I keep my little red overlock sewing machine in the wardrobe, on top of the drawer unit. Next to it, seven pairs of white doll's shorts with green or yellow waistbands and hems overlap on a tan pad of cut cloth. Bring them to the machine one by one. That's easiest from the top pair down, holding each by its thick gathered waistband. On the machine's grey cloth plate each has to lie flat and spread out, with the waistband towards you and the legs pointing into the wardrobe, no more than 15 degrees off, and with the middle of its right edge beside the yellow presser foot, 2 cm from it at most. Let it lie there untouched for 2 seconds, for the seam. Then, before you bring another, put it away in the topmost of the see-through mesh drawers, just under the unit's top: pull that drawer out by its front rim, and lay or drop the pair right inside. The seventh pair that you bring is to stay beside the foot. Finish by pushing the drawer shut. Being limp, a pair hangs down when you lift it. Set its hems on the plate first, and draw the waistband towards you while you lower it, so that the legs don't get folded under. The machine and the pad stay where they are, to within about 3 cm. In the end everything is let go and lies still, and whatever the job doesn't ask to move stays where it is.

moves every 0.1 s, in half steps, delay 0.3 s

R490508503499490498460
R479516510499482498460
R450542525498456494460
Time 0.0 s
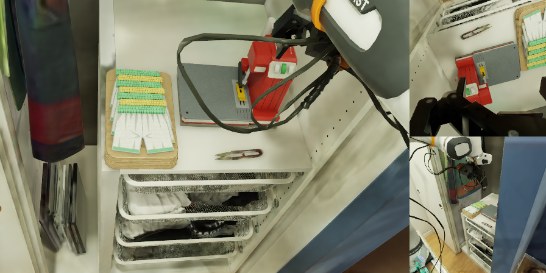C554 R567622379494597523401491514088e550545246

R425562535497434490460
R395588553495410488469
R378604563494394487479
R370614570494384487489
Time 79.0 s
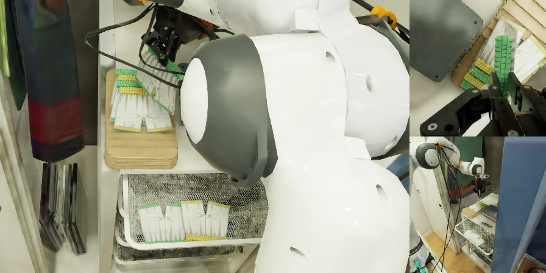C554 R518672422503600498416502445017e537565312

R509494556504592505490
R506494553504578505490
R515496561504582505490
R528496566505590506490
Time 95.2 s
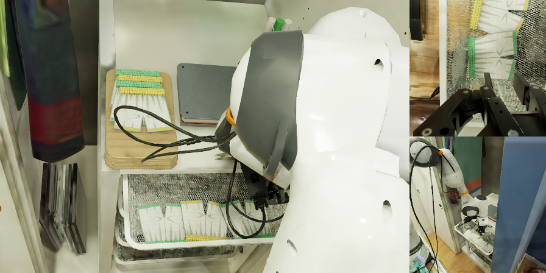C554 R578716372501600500468500595033e548560306

R427416486497412503500
R431438491498412501500
R431454496497408500500
R420466508497392500500
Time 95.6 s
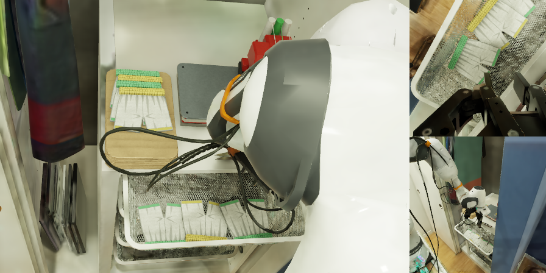C554 R567702375500600501427500568033e547554296

R409470520496378498500
R404474535497370497500
R400476546497366497500
R402482552499364496500
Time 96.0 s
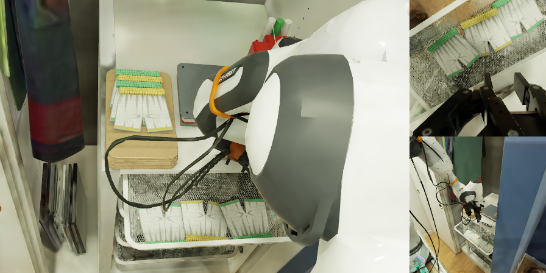C554 R556696377499600501403498523033e547551291

R405488555498364494500
R419496556498376494500
R429502556496386493500
R445506553495408494500
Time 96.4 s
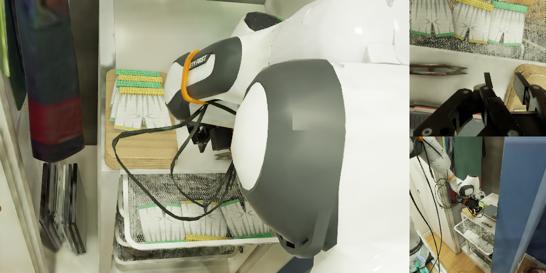C554 R540692384498600502410499455033e544552292

R458508549496424495500
R451508566496432495500
R441508582498434494500
R423508613498428494500
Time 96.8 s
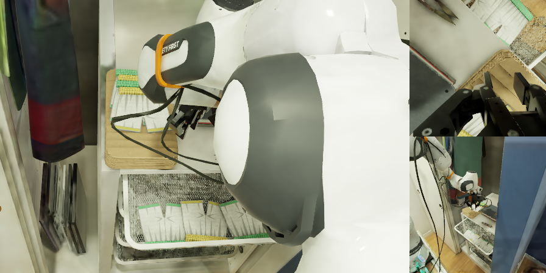C554 R529690391498600502444500417033e542554297

R410512638498420494500
R412518649496420495500
R418526653496422495500
R444542638496446495500
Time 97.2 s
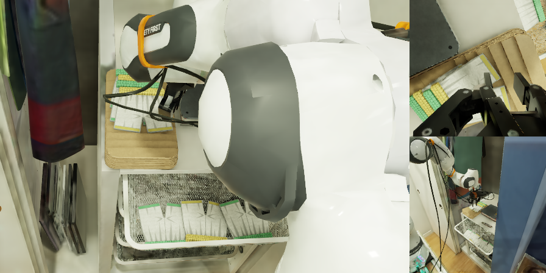C554 R520689401498600502472501404033e540559303

R465554622496468495500
R485554592496484495500
R495548568498492494500
R498534541499496496500
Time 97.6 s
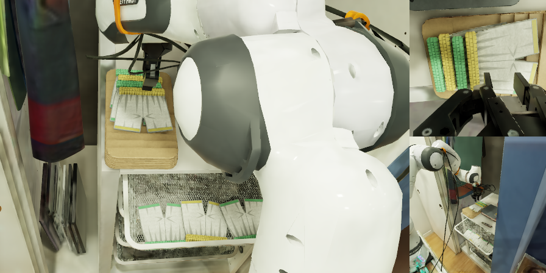C554 R508690420498600501507501400033e536570316

R500520524
R499510511
R500504506
R500506503
